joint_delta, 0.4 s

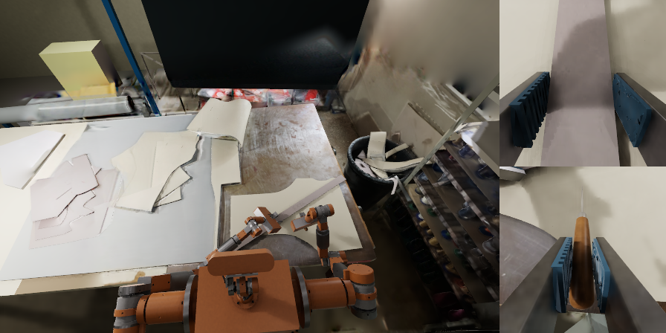R joints 128 -82 -94 -120 7 144 -8, 371 -320 139, 24 -8 -97, 22 -97 14, 14. L joints -107 -116 145 -71 -1 59 3, 476 -196 18, 33 -60 -73, -88 -48 0, 46. Camera -111 -25 1272, 63 -2 -78, -7 -100 -3

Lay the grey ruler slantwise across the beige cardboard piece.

R500500500500500500500486 L500500500500500500500519
